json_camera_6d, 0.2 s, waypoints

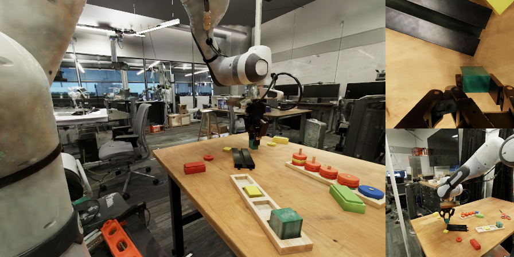R 247 52 636, 2 98 21, -16 -20 97, 32. Camera 237, -3 -98 -21
{"arm": {"position": [0.247, 0.052, 0.636], "rotation": [-0.987, 0.056, -0.150, -0.159, -0.203, 0.966], "gripper": 0.032}}

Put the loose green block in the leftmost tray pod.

{"arm": {"position": [0.217, 0.033, 0.571], "rotation": [-0.985, 0.061, -0.160, -0.169, -0.203, 0.964], "gripper": 0.000}}
